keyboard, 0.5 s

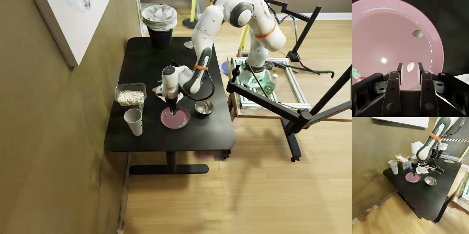R -16 1013 802, 6 100 -1, -55 4 83, 29. Camera 1037, 0 80 60, 100 0 0

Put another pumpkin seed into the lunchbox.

> f4
